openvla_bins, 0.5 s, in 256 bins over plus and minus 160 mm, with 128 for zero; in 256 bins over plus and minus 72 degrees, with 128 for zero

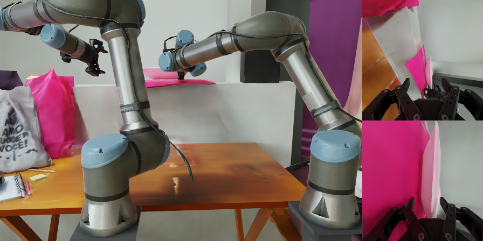R -11 -257 1525, -11 29 95, -7 -96 28, 74. L -337 -256 1292, 35 12 93, 10 -99 9, 88. Camera 447, -1 -98 -20

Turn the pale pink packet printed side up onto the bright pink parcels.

132 132 96 128 128 128 221 128 128 128 128 128 128 254
